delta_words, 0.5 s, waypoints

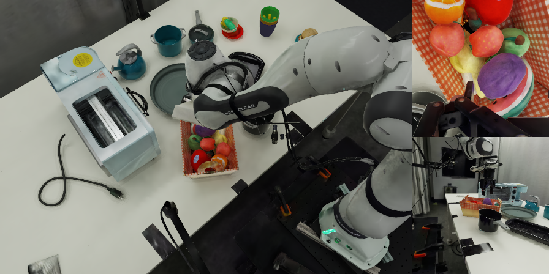R -14 916 520, 0 100 0, -95 0 32, 88. Camera 1059, -1 89 45, 100 1 0

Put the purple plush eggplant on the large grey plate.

R right 2 down 62 tipaway 0
